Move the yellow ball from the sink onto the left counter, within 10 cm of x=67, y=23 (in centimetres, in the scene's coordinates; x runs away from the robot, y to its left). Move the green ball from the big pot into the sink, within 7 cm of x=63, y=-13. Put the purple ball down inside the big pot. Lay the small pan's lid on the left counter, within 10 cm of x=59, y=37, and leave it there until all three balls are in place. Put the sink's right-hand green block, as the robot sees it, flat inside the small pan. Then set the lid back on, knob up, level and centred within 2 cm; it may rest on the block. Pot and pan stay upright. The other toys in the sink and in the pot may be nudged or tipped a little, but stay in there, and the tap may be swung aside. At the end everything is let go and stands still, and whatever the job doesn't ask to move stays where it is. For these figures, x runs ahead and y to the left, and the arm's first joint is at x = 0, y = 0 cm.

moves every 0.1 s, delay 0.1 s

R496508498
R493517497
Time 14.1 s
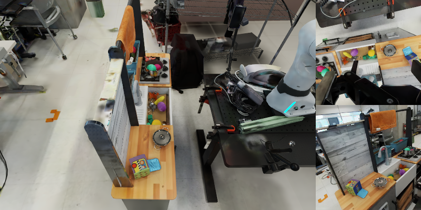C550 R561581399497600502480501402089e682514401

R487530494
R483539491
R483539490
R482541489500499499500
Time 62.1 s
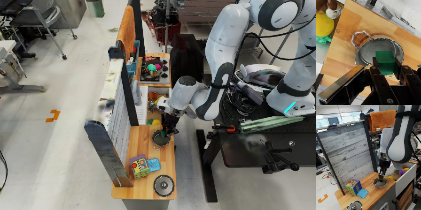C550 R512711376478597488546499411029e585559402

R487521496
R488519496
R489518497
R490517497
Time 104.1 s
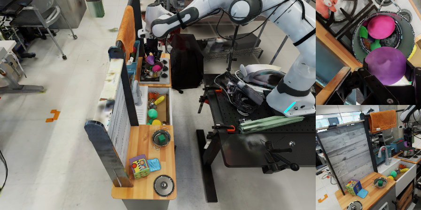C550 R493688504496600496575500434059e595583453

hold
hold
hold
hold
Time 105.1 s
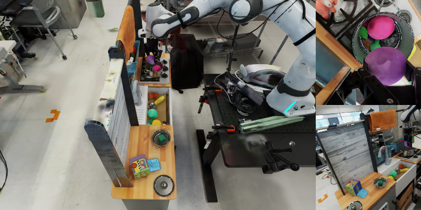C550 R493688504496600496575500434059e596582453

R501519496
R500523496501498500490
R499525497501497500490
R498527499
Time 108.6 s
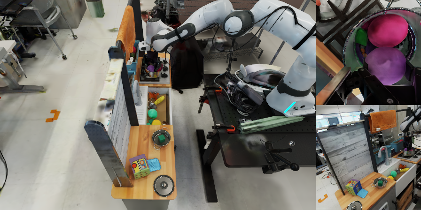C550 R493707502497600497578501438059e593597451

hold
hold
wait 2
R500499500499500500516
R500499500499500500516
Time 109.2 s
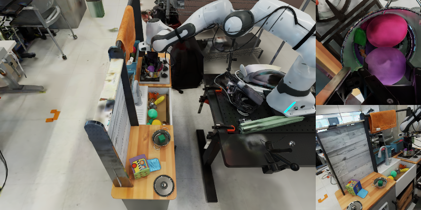C550 R493707502497600497578500438059e593597451

R500499500499500500516
R500499500499500500511
hold
hold
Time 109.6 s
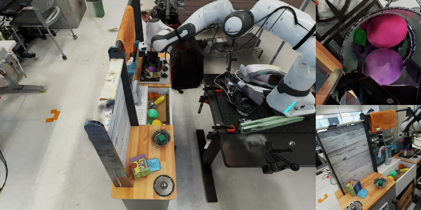C550 R494707502497600497578500438075e593597451

hold
R499498499
R498498499
R498499499
hold
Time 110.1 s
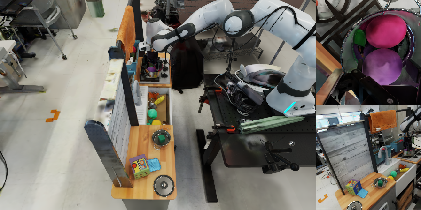C550 R494707502497600496578500438075e593597452

R500490500
R500481500
R502462500
R505446498
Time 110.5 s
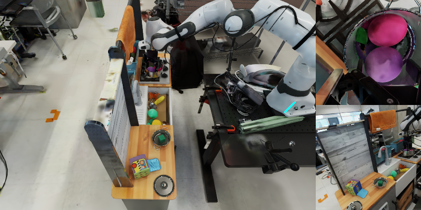C550 R492703503496600496578501438075e594593452

R513444478
R521449458500498498500
R527472446
R530493442500499498500
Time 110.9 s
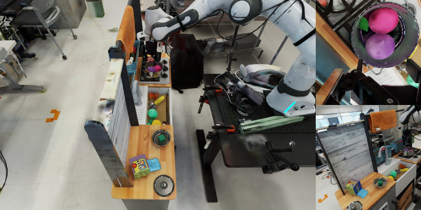C550 R492687496495600495580501440075e595579452

R531509445501499499500
R527513461
R524517465502500499489
R521517466502500500489
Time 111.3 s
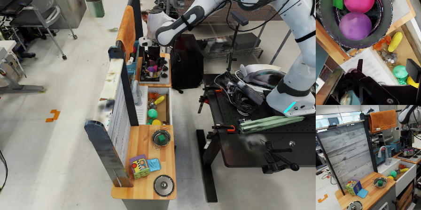C550 R496690483496600494582499442075e597568450

R518518462503500500490
R515513470503500500500
R513513468504499500500
R512513468504499500500
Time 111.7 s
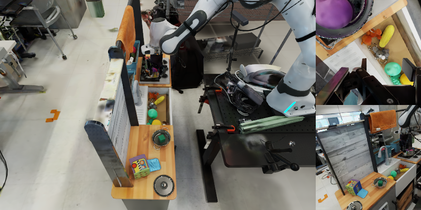C550 R500696471496600492583498444064e597565449

R512516464504499500500
R511513471504499500500
R510514470504499501500
R509515469505499501500
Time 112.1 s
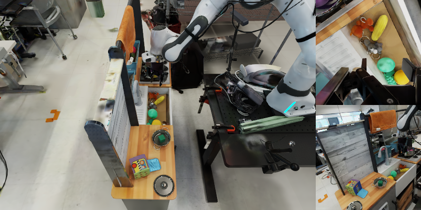C550 R501700461497600491584498446064e596565446

R510517465505498501500
R509514473504499501500
R508516472504499501500
R507518472504499501500
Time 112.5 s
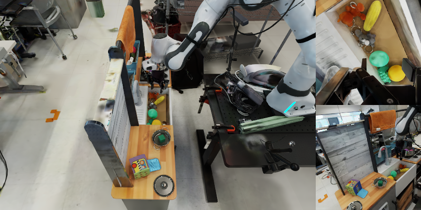C550 R502705448497600491586498449064e593565443

R506522467505498501500
R505520474504499501500
R503522471504499501500
R502524470504499502500
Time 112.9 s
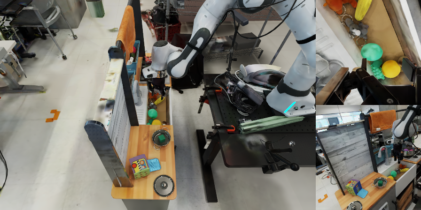C550 R503709438497600492588498452064e591566439

R501526466504499502500
R502523473503499502500
R501524472503499502500
R500523473503499502500
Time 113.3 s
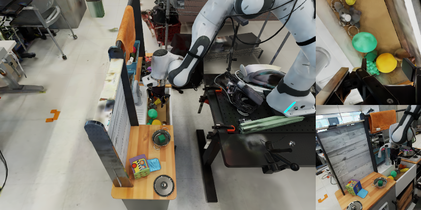C550 R503714428497600492589499454064e588568435

R499523474503500502500
R499520480503500502500
R497518483503500502500
R496517487503500503500e492511484
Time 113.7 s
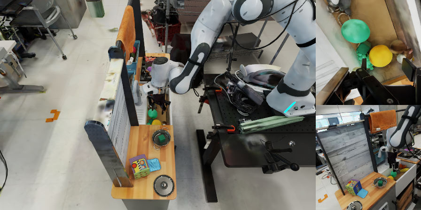C550 R503719418498600491590498456064e585571431

R495516490504501503500e492511485
R495515491503501503500
R495513493503502502500
R495512495502502502500
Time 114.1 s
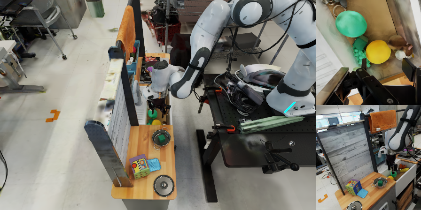C550 R503721414497600492590499457064e584572428

R495512496503502502500
R495512496503501502500
R496513495503501502500
R496512496502501502500
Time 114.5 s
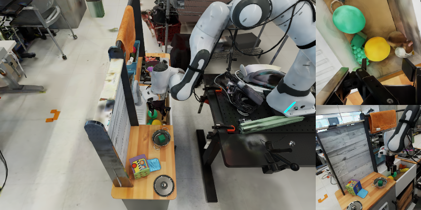C550 R503722412498600493590499457064e583573427

R496511498502502503500
R496510501502502503500
R496509503502502503500
R496508503503502502500
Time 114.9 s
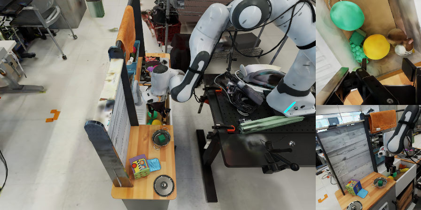C550 R503723411497600492590499457064e583574426

R496508503503502502500
R496507503503502502500
R497507502502501502500
R498506501
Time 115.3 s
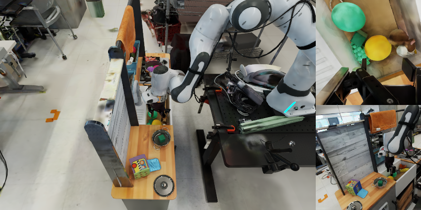C550 R502724411496600494590501456064e583575425

R499503501
hold
hold
R500498500
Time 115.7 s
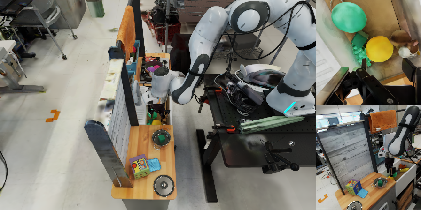C550 R502725411495600494589502455064e582576425

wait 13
R501503500
R501508501500502499500
R500514502499503499500
R500521503499505499500
R498526503498506499500
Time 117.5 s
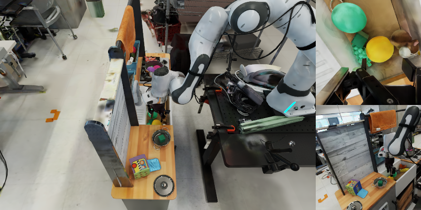C550 R502726411496600494589501454064e582577425

R495529504498506500500
R493528503498505500500
R492527502498505501500
R491524502498504501500
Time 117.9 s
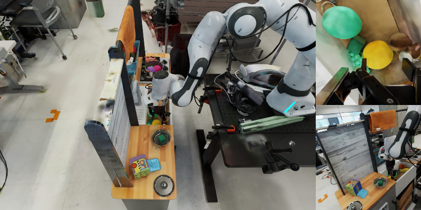C550 R503732411497600494587500450064e582582425

R491521502499503501500
R491518501499502501500
R491517501
R492516500
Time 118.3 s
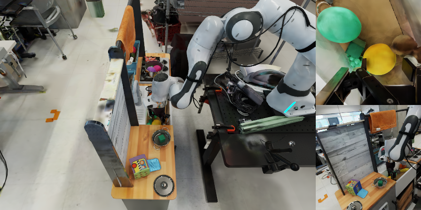C550 R503736412497600493586499449064e581585426

R492515500
R493514500
R494514500
R494513500
